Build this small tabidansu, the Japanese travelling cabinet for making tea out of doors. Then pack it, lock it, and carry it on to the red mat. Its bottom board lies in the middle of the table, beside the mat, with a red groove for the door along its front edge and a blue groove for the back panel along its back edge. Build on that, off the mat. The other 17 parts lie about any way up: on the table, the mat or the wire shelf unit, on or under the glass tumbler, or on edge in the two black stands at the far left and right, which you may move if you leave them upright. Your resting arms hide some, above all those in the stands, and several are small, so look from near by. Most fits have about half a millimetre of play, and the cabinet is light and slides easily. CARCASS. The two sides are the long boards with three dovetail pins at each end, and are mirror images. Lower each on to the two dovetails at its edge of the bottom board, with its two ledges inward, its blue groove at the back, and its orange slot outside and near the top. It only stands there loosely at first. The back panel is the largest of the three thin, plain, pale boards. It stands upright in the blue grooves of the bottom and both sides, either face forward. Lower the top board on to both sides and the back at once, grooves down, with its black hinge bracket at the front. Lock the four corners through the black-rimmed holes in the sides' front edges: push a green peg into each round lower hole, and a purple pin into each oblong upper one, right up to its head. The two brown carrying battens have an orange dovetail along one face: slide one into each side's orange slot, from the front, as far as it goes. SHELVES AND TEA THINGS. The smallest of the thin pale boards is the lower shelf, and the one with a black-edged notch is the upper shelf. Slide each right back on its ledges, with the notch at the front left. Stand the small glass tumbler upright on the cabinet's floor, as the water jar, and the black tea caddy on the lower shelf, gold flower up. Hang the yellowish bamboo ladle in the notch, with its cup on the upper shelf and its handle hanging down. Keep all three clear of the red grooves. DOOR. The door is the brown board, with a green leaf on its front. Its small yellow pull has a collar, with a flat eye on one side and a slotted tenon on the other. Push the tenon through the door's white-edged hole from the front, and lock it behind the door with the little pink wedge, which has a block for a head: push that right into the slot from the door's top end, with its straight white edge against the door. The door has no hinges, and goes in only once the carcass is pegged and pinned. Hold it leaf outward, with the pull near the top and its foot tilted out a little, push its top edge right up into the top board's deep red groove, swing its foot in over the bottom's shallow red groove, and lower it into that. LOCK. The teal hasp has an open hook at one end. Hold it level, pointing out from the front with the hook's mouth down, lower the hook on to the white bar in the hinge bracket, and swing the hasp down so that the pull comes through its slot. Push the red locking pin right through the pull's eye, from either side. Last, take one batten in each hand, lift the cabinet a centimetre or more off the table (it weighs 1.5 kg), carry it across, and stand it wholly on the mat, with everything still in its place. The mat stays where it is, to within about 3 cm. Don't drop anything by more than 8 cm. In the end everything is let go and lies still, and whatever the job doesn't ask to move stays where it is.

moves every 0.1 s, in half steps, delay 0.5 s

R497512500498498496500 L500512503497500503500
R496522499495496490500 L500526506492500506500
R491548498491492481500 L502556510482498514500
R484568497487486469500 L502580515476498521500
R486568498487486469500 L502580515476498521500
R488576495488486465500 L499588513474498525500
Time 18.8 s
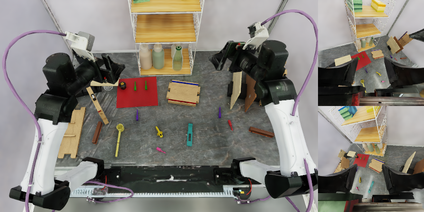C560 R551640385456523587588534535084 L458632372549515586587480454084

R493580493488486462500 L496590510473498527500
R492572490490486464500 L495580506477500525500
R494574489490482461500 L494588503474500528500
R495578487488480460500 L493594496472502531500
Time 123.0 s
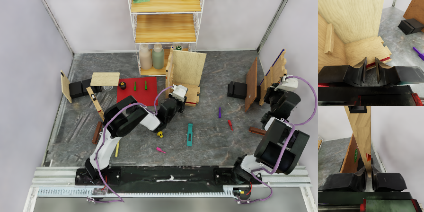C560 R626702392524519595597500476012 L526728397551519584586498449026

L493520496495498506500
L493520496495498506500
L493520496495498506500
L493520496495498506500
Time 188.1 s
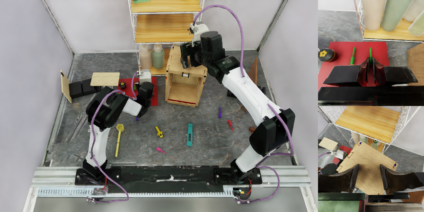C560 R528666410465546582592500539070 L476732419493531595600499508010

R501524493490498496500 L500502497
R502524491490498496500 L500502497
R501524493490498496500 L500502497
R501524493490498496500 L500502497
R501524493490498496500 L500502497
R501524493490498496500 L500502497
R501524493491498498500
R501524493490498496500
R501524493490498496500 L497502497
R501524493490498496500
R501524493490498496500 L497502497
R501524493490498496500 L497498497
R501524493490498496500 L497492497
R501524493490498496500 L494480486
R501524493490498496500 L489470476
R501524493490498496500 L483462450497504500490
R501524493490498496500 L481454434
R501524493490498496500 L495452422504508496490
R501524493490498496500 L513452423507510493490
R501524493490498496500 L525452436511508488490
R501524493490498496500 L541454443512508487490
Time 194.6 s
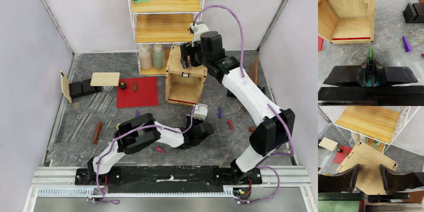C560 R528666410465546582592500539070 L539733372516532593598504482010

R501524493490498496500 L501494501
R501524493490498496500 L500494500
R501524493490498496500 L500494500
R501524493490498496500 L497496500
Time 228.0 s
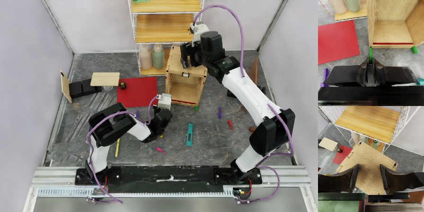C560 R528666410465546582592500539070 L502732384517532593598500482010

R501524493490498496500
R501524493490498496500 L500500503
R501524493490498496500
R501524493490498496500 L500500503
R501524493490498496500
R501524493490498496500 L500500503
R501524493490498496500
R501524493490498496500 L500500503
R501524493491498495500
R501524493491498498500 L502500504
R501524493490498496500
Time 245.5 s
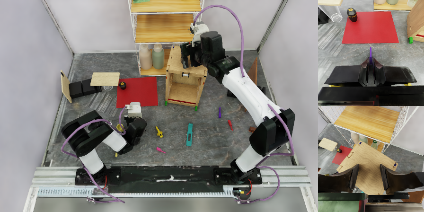C560 R528666410466546582592500538070 L466733373495533594600499506009

R500524492490496496500 L500498500
R500524492490496496500 L500494500
R500524492490496496500 L503480500
R498524490490496496500 L509466502
R500524492490496496500 L524442509501504499492
R500524492490496496500 L543420521505506494492
R500524492490496496500 L571396529508510491492
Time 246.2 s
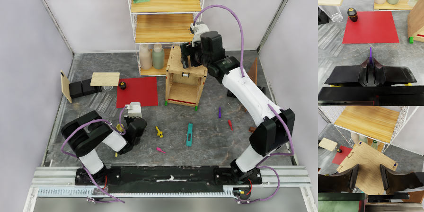C560 R528666410466546582592500538070 L466733373494534594600500506009

R497524492490496496500 L588390531508512491492
R498524490490496496500 L596384525505514494492
R500524492490496496500 L600380521505516494492
R500524492490496496500 L594370510504516496492
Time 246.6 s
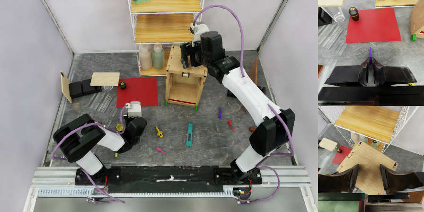C560 R528666410466546582592500538070 L466729372494537593600504505009

R500524492490496496500 L588364504505516494492
R497524492490496496500 L576356493505516494492
R498524490490496496500 L569352487504514493492
R500524492491496498500 L556354483503514494492
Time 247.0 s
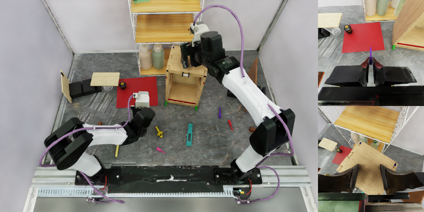C560 R528666410466546582592500538070 L479714376500536593600503498009

R500524492490496496500 L549354482503514494492
R500524492490496496500 L536376490504512493492
R497524492490496496500 L530394500504510493492
R500524492490496496500 L526426513504508493492
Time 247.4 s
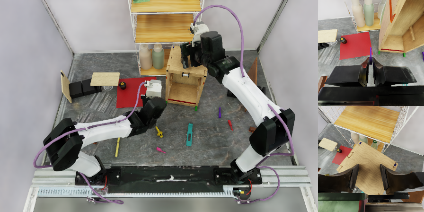C560 R528666410466546582592500538070 L492695376508536593599503490009

R500524492490496496500 L527448521504508493492
R500524492490496496500 L528468526504508493492
R497524492490496496500 L531478525503510494492
R497524492490496496500 L527476530504508490492
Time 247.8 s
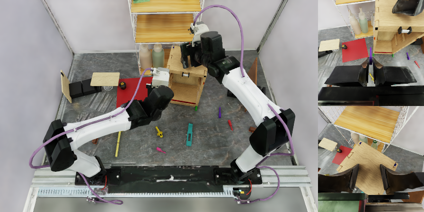C560 R528666410466546582592500538070 L497676375512535593599503486009

R500524492490496496500 L528470531506506487492
R500524492490496496500 L527468533508506485492
R500524492490496496500 L530468530508506485492
R497524492490496496500 L531466528509506484492
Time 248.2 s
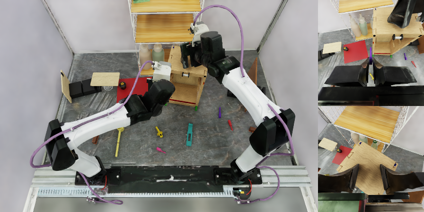C560 R528666410466546582592500538070 L498673376513537592599505484009

R498524490490496496500 L529464524509506481492
R500524492490496496500 L529462521509506481492
R500524492490496496500 L529462521509506481492
R500524492491496498500 L528462520510504482492
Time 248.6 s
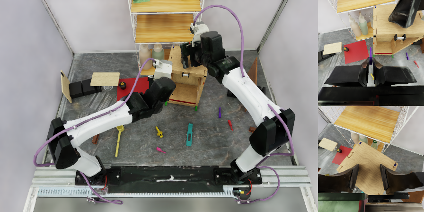C560 R528666410466546582592500538070 L498674378513538591598507483009

R500524492490496496500 L528462520510504482492
R500524492490496496500 L526464519510504482492
R497524492490496496500 L522470515509504484492
R497524492490496496500 L516476512508502488492
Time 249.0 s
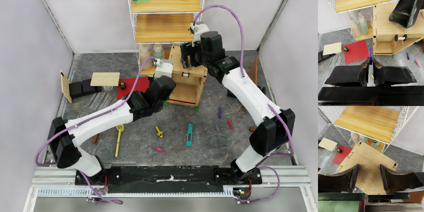C560 R528666410466546582592500538070 L498674378513539591598507483009

R497524492490496496500 L510484507505500491492
R500524492490496496500 L507490504504500496492
R500524492490496496500 L503496500
R500524492490496496500
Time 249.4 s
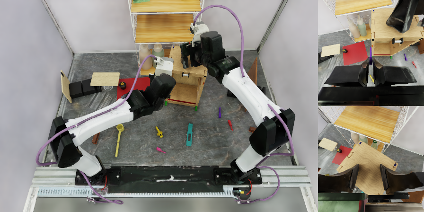C560 R528666410466546582592500538070 L501672380516536592598503481009

R500524492490496496500
R500524492490496496500 L499504499
R500524492490496496500 L499504499
R497524492491496498500 L499504499
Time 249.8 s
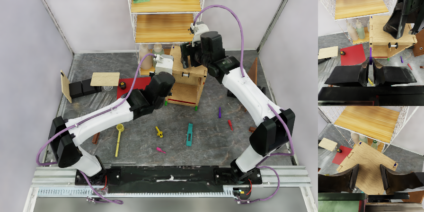C560 R528666410466546582592500538070 L502669381518533593598500481009

R497524492490496496500 L499504499
R497524492490496496500 L499504499
R500524492490496496500 L499504499
R500524492490496496500 L499504499
R500524492490496496500
R500524492490496496500 L499502501
R500524492490496496500
R497524492490496496500 L500502503
R497524492490496496500 L499500504
R498524490490496496500 L500498506
R500524492490496496500 L500496506
R500524492490496496500 L499494507
R500524492490496496500 L499494507
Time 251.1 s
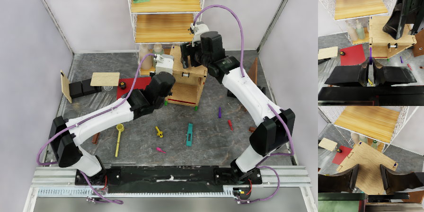C560 R528666410466546582592500538070 L502670381518533593598500481009

R500524492490496496500 L499494507
R500524492490496496500 L498494509
R498524493490496496500 L498494509
R497524492490496496500 L498494509
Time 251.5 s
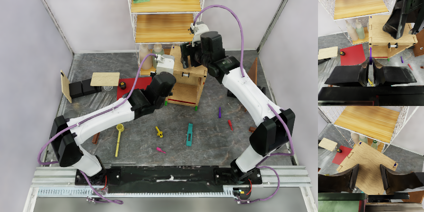C560 R528666410466546582592500538070 L503670382518534592598501481009

R497524492490496496500 L499494507
R500524492490496496500 L499494507
R500524492490496496500 L499494507
R500524492490496496500 L499492507
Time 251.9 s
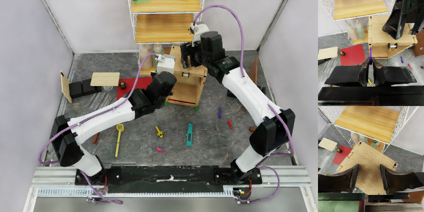C560 R528666410466546582592500538070 L503670382518534592598501481009

R500524492490496496500 L499494507
R500524492490496496500 L502498504
R498524490490496496500 L503500503
R497524492491496498500 L503502503
R497524492490496496500
R500524492490496496500
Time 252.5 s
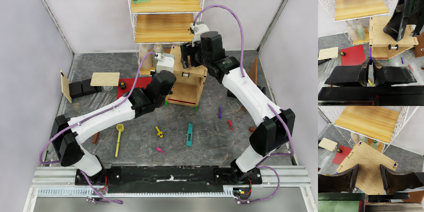C560 R528666410466546582592500538070 L502669383517533593598500482009

R500524492490496496500 L500498503
R500524492490496496500 L500498503
R500524492490496496500 L502498504
R498524493490496496500 L502498504
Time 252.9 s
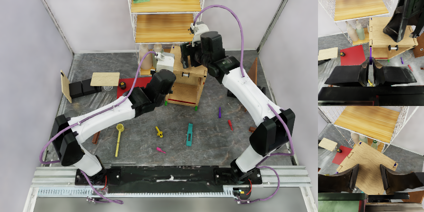C560 R528666410466546582592500538070 L503670383518534592598500481009

R498524490490496496500 L502498504
R497524492490496496500
R500524492490496496500
R500524492491496498500 L500498503
R500524492490496496500
R497524492490496496500 L502498504
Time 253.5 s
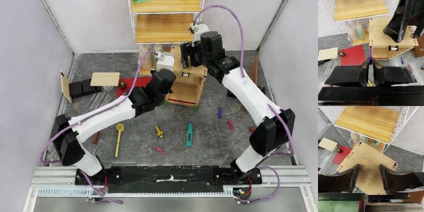C560 R528666410466546582592500538070 L503670384518534592598501481009

R497524492490496496500 L502498504
R500524492490496496500 L503498503
R500524492491496498500 L503500503
R500524492490496496500
R497524492490496496500
R497524492490496496500
R500524492490496496500
R500524492490496496500
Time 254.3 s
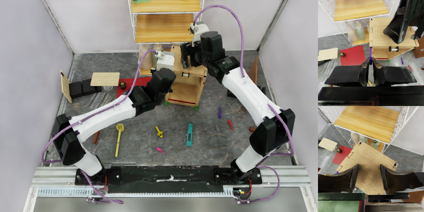C560 R528666410466546582592500538070 L503670385518534592598501481009

R500524492490496496500
R500524492490496496500
R500524492490496496500
R498524490490496496500
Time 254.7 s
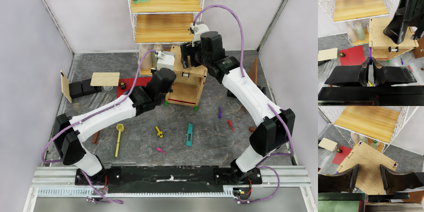C560 R528666410466546582592500538070 L503670385518533592598500481009

R497524492490496496500
R497524492490496496500
R500524492490496496500
R500524492490496496500
R500524492490496496500 L497500494
R500524492490496496500 L497500489
R500524492490496496500 L495500482
R500524492490496496500 L494500473
R497524492490496496500 L493500475
R497524492490496496500 L487498472
R497524492491496498500 L487498467500498503492
R500524492490496496500 L487498472
R500524492490496496500 L488500481
R500524492490496496500 L485506492
R500524492491496498500 L486506498
R498524493490496496500 L487506496
R497524492490496496500 L490506493
R497524492490496496500 L490506493
R500524492490496496500 L490506493
